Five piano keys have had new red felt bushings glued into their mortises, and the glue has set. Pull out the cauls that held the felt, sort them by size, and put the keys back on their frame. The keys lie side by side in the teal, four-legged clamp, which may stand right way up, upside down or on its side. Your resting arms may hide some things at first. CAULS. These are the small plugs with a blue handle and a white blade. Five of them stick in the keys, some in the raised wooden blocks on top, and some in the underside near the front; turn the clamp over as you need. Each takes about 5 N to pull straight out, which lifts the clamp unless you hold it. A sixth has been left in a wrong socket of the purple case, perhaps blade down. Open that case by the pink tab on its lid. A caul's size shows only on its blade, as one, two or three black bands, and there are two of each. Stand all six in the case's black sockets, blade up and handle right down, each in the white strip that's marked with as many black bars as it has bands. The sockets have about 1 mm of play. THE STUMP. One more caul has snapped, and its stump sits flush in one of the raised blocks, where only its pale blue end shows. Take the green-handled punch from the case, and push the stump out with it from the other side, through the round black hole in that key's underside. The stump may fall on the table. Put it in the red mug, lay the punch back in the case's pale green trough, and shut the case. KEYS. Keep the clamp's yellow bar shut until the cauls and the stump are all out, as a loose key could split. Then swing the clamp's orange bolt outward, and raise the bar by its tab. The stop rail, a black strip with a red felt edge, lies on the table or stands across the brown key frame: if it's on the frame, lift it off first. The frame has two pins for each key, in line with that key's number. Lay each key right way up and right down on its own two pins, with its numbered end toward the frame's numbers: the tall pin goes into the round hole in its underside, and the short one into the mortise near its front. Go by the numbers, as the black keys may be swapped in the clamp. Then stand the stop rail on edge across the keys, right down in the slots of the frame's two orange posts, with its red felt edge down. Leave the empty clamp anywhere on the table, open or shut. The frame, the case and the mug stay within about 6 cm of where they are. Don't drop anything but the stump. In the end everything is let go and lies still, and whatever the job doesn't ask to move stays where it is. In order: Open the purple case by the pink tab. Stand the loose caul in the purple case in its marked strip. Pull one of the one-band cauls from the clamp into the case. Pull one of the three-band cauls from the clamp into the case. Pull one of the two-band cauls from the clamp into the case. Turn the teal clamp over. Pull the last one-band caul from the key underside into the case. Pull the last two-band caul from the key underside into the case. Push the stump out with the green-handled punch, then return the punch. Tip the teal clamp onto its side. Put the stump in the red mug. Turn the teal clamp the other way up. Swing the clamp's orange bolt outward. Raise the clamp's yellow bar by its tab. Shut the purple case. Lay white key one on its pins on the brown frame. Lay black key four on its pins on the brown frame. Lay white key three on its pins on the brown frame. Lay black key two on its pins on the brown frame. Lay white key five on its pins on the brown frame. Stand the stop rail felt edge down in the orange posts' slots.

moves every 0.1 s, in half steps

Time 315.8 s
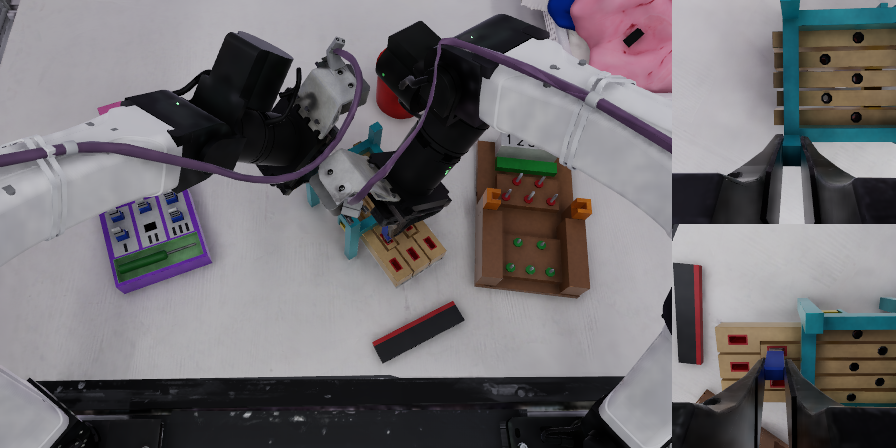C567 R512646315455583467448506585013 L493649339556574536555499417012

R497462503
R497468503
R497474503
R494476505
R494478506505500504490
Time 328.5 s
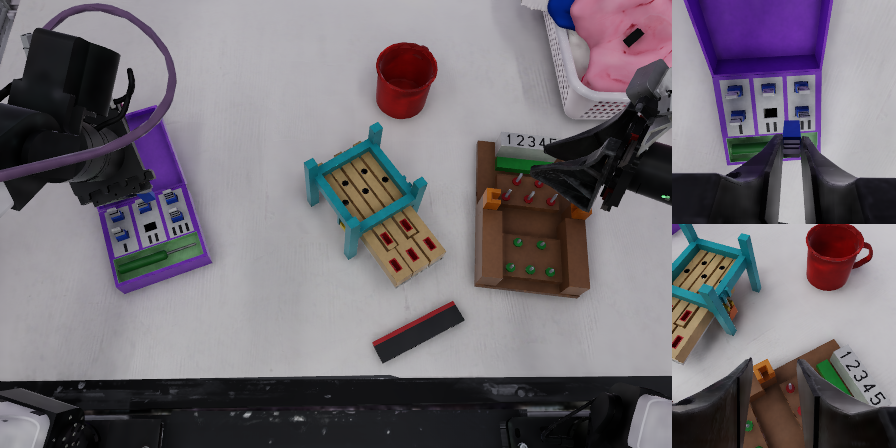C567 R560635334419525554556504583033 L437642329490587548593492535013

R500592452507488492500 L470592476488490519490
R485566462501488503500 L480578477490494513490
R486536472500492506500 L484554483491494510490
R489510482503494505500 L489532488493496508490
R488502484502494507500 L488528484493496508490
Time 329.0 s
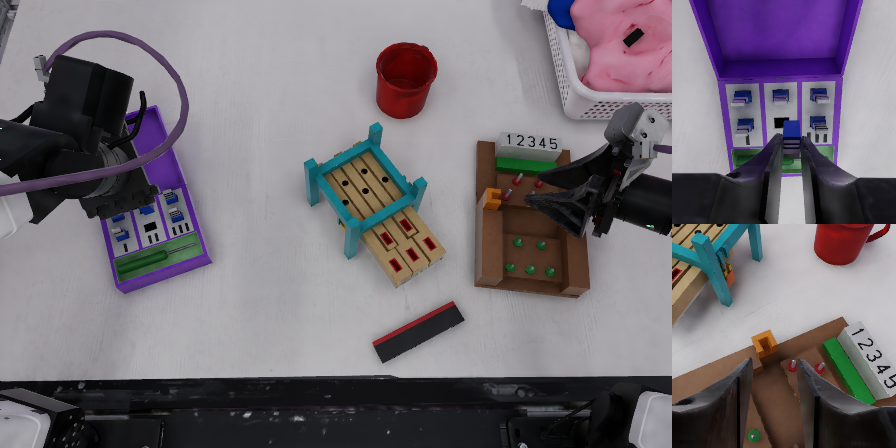C567 R560644331419528551554500584033 L435649329486587547593495536013

R487502481500494508500 L488530479491496508490
R488502479500494508500 L488532477489496509490
R489504482497496510500 L488530477489496507490
R490502484498496508500 L493520483492498506490
R495500490498498506500 L493512487495498503490
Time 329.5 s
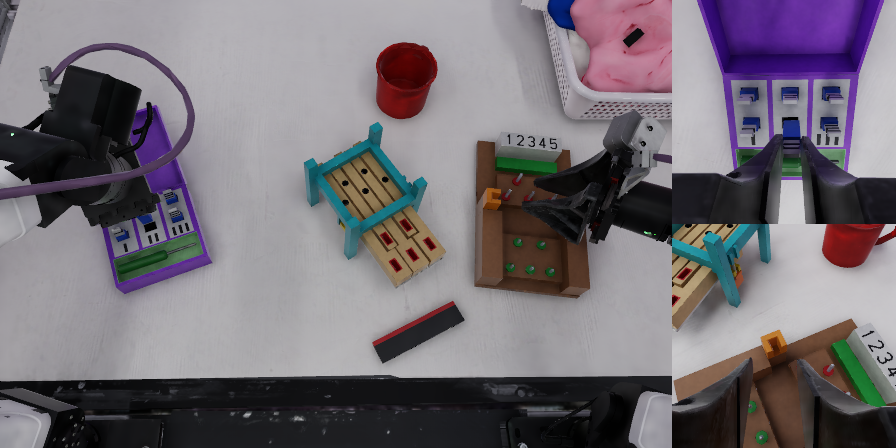C567 R559645329417526550552501586033 L434653327482588544592499538013

R497498495 L498502493
L499500496
L499500496
L499500496
hold
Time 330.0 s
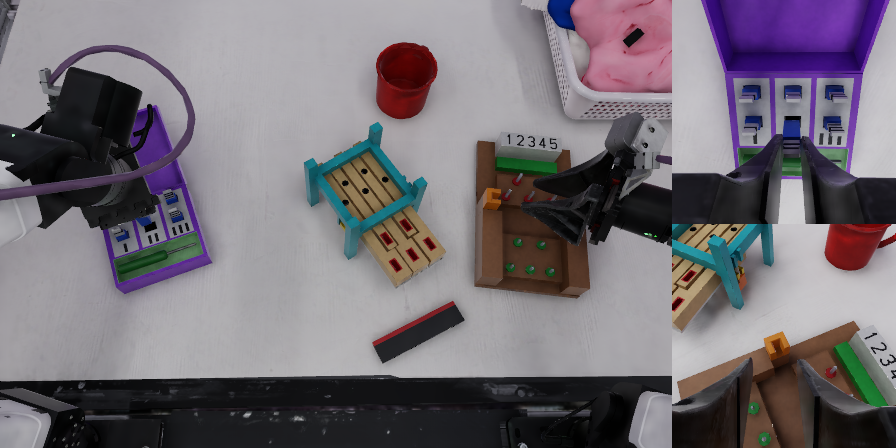C567 R559645328417525549551501586033 L434653327482588544592500539013

hold
hold
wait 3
L503506503498502499490
L505512504496504499490
L505518504494504500490
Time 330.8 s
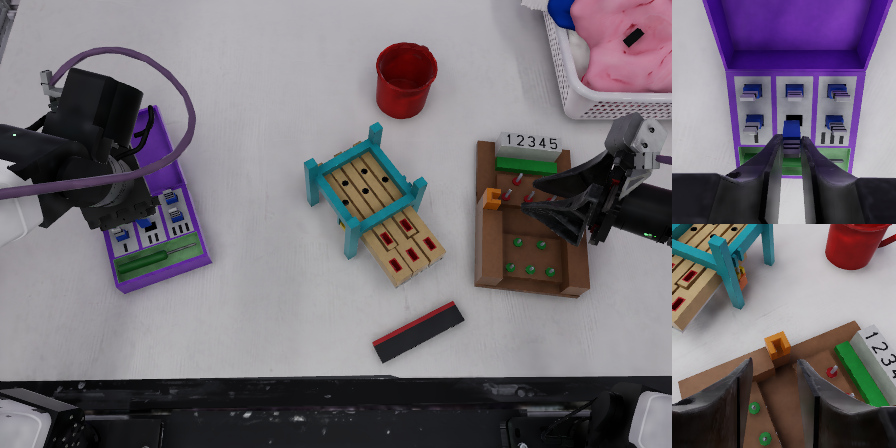C567 R559645328417525549551502586033 L434654326481589542592501539013

L505522506494504500490
L506520506
L506518508498504499490
L506520508
L506526508503504497490
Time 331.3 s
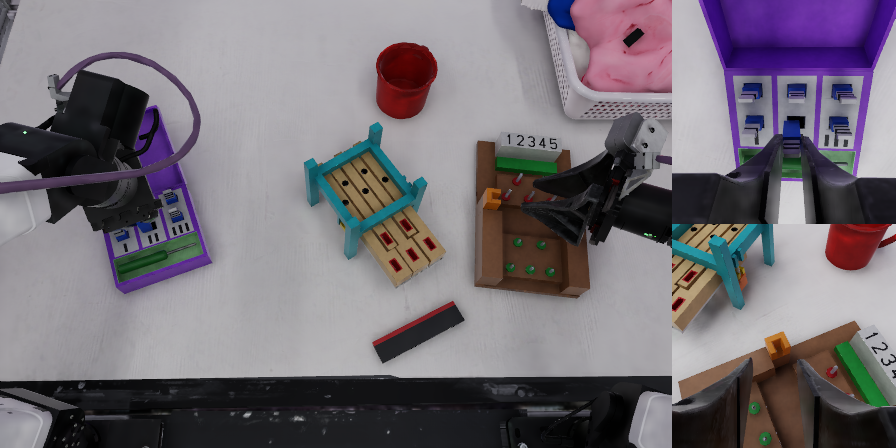C567 R559645328417525549551501586033 L434656326481590540592503538013

L506528508505504497490
L506534506
L505540506
L505546504
L501536503
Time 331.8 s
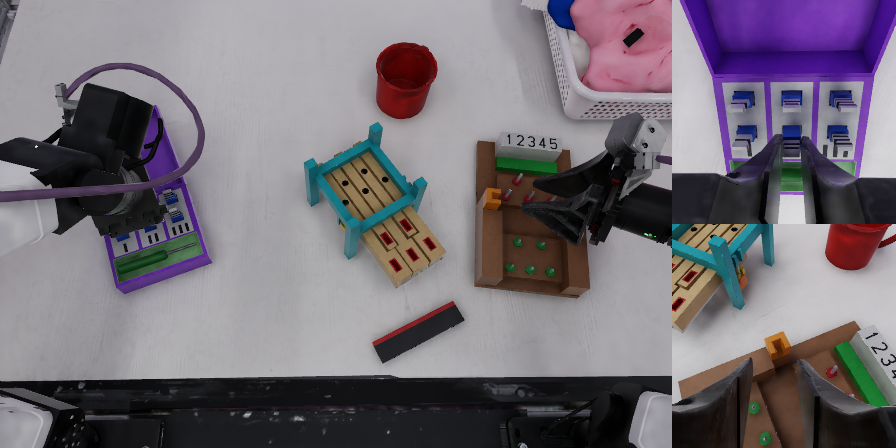C567 R559645328417525549551501586033 L434660326482589542593501538013

L501516503
L501506503
L501504503
L501504503
L501504503
L501504503
hold
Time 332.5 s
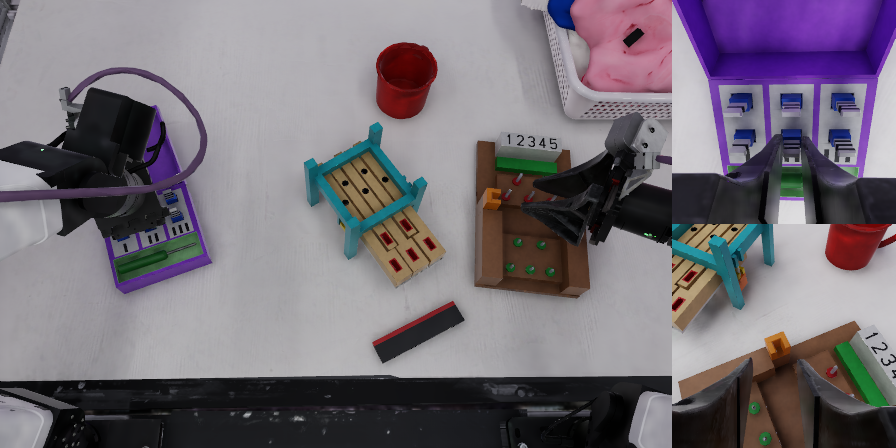C567 R559645328417525549551501586033 L434661326482589542593501537013

hold
hold
hold
hold
L499498502500498500515
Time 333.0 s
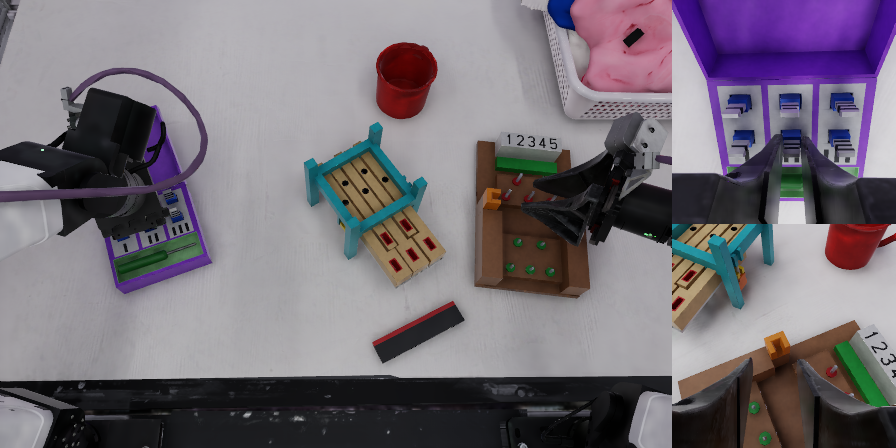C567 R559645328417525549551501586033 L434661326482589542593501537013

L499500502500498500515
L499498502500498500514
L501498503
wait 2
L499496502
L499474502
L499452502
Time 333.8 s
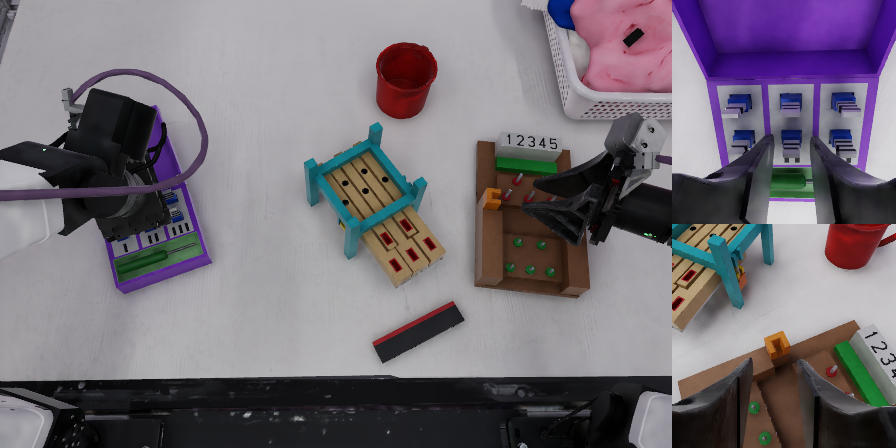C567 R559645328417525549551501586033 L434662326482590541593502537027

L499438497498484493493
L499428496498470485493
L498446480496444474494
L492468466488424465500
L491486455484408457500
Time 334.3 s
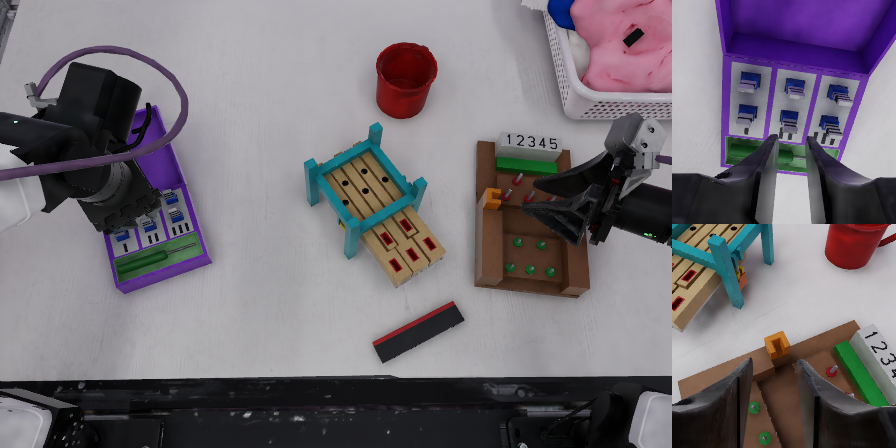C567 R559645328417525549551501586033 L434655325483593533581494558020

L493488454483400455500
L500488458484396451500
L502486461484396451500
L504484461484394449500
L505488458484396451500
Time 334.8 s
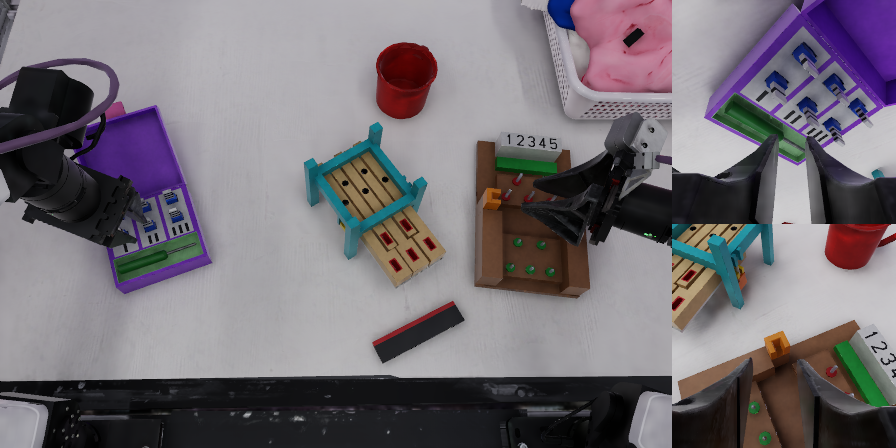C567 R559645328417525549551501586033 L432655320494598518530485594020

L505492449480396450500
L508500442476396449500
L507502445477408453500
L509502450480420458500
L511500464484448472500
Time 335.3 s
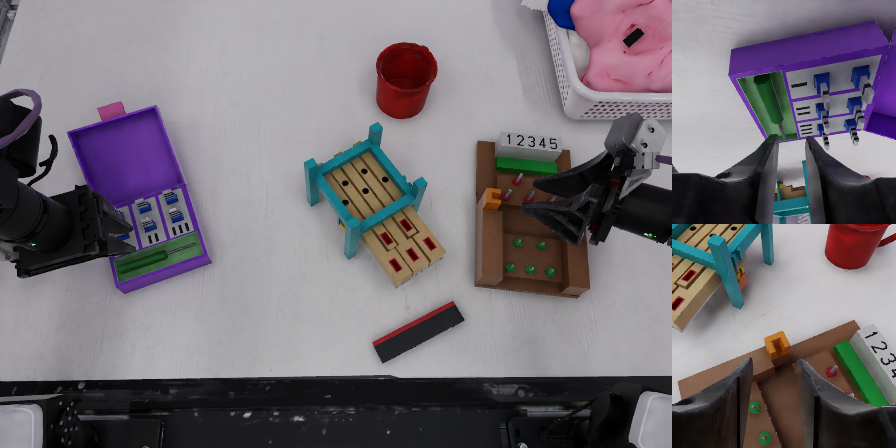C567 R559645328417525549551501586033 L431655314511599512472492596020

L513500471487468481500
L512500476489484488500
L507500477492492493500
L506502475492496493500
L506502475491496495500
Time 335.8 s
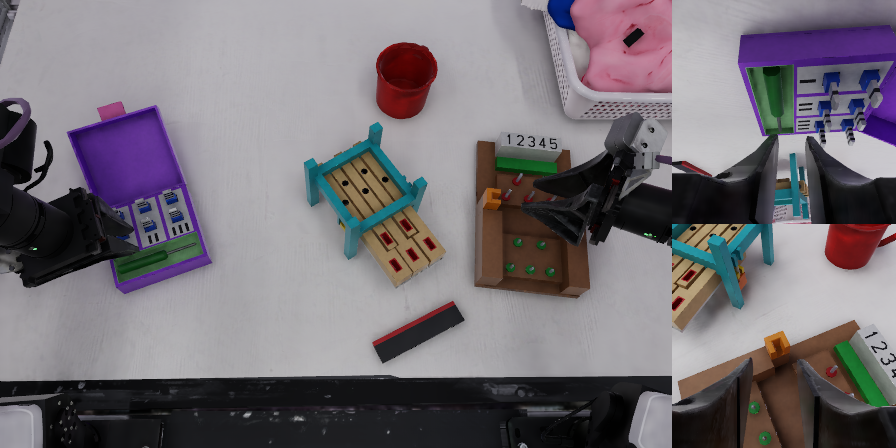C567 R559645328417525549551501586033 L432654314515598511464495593020

L505502476493498496500
L503500484494498498500
L501500490
L499500496
hold
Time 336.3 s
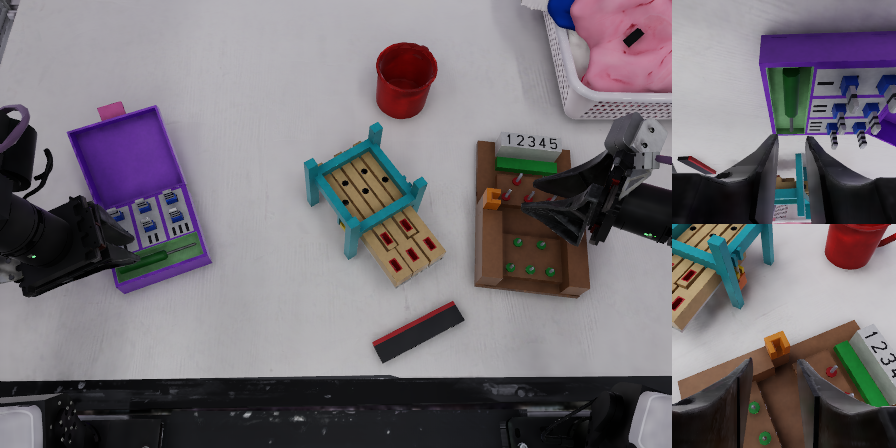C567 R559645328417525549551501586033 L432654311516598508462499593020

hold
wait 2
L499518502
L499532502498500499500
L499542502
L499530510
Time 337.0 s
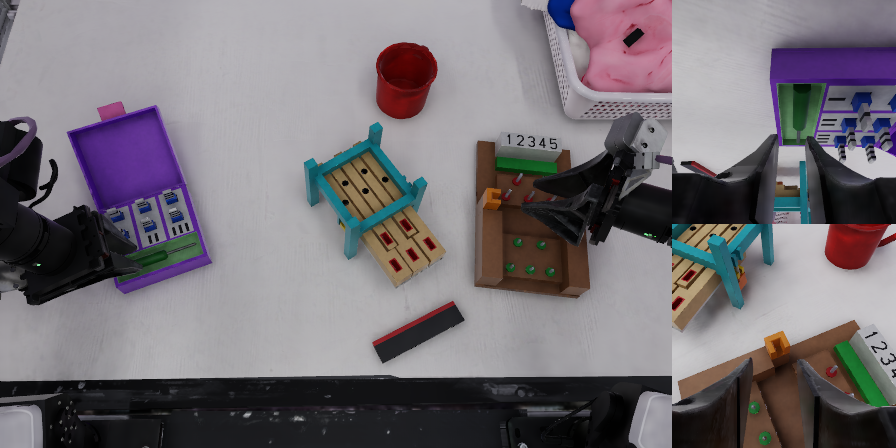C567 R559645328417525549551501586033 L432658309517598505462501593020

L500528515502500501500
L499524516
L500526515
L501524511
L500522513
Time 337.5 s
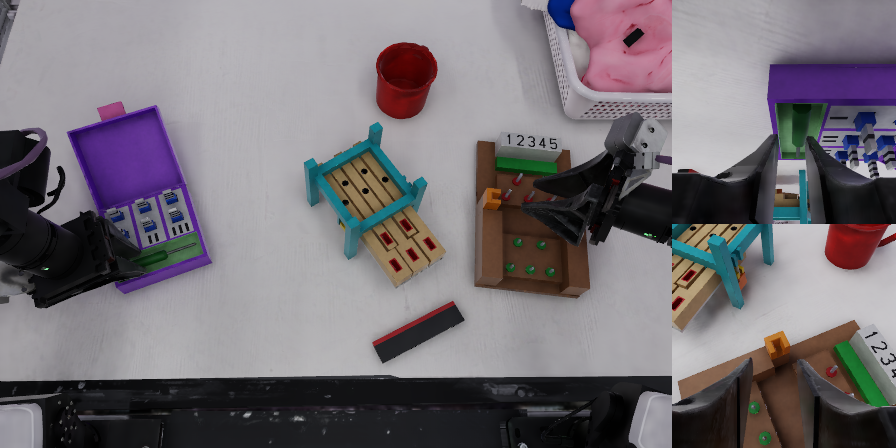C567 R559645328417525549551501586033 L432662309517598506462501592020

L500522513
L500524513
L501522511
L501516511
L500514506
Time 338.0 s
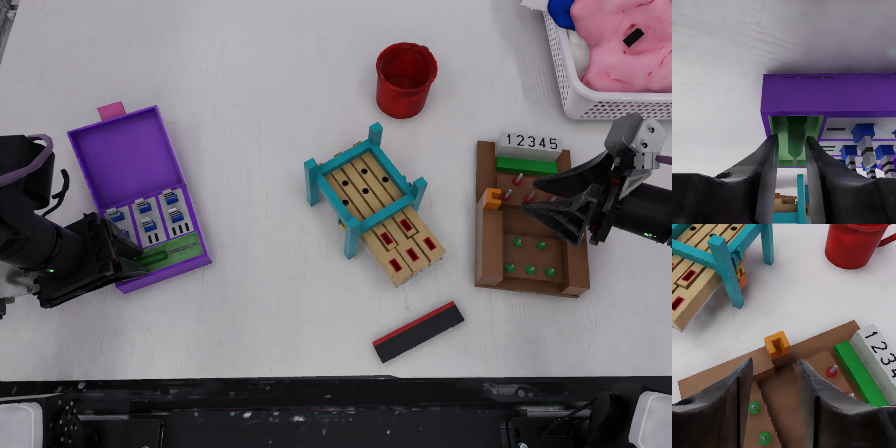C567 R559645328417525549551501586033 L432664310517598507462500592020

L501512504
L500510506
L500508506
L500508506
L501506504
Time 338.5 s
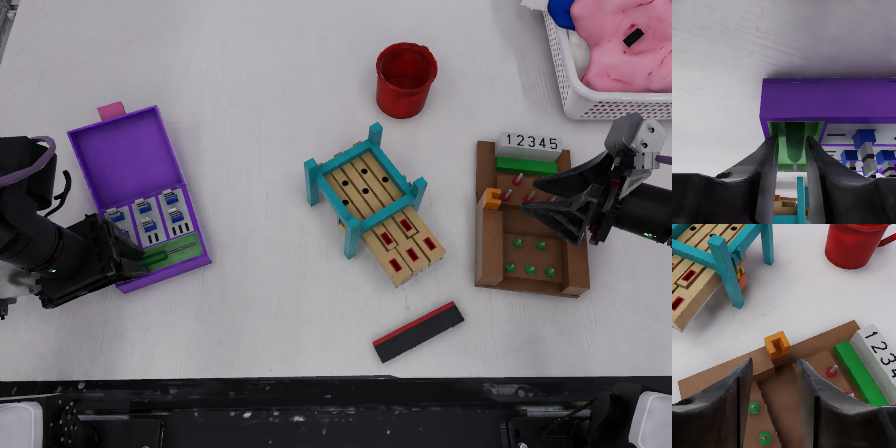C567 R559645328417525549551501586033 L432666310517598506462501592020

L501502504
hold
hold
hold
hold
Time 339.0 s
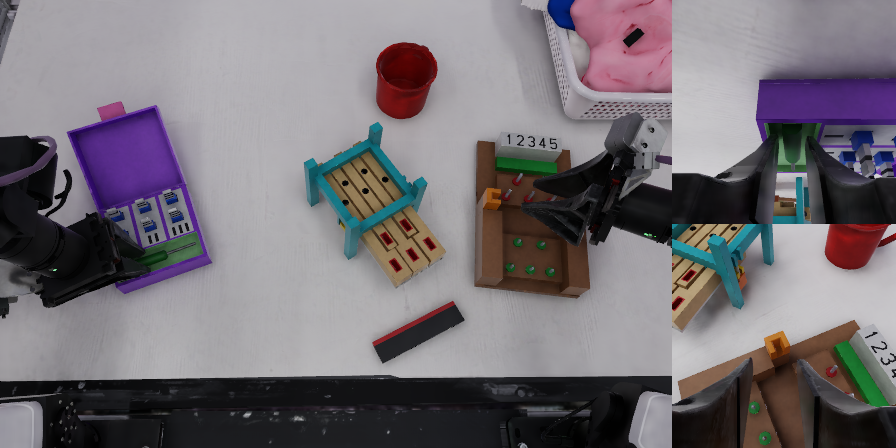C567 R559645328417525549551501586033 L432666311517598507462500592020

L500500500498500499480
L500500500498500499480
L500500500498500499488
L500500500500500500489
L500500500500500500489
L500486500
L500472500
L500440500
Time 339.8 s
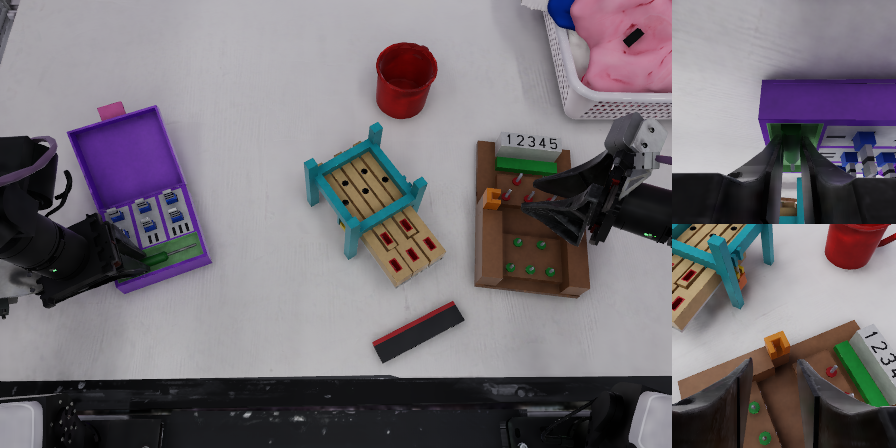C567 R559645328417525549551501586033 L432665310517598505462502592012

L499410502
L500382508
L499372502
L519364500510514509490
L538358499519528519490
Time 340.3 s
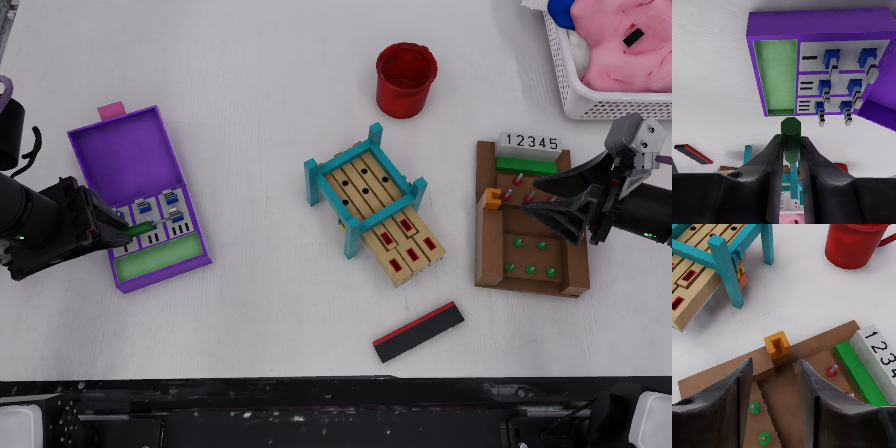C567 R559645328417525549551501586033 L433645314516598510465496593012

L572384512539554535490
L591412524557568547490
L596444534568576557490
L593450558580578559490
L592442581591578558490
